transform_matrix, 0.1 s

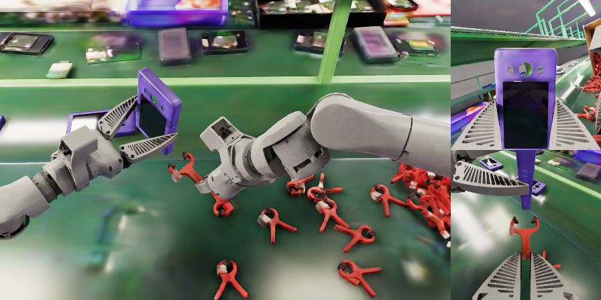R 530 41 142, 41 43 -81, 72 -69 -1, 17. L 625 146 249, 71 -71 0, -68 -68 -29, 109. Camera 28 4 813, 67 -1 -75, -2 -100 0
right matrix: 0.563 0.720 0.406 0.530 0.578 -0.694 0.429 0.041 0.591 -0.007 -0.807 0.142; gripper: 0.017
left matrix: -0.205 -0.677 0.707 0.625 -0.207 -0.676 -0.707 0.146 0.957 -0.291 -0.001 0.249; gripper: 0.109

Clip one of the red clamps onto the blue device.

right matrix: 0.571 0.706 0.420 0.540 0.562 -0.709 0.427 0.052 0.599 -0.007 -0.801 0.153; gripper: 0.000
left matrix: -0.204 -0.678 0.707 0.625 -0.205 -0.676 -0.708 0.146 0.957 -0.290 -0.001 0.249; gripper: 0.070
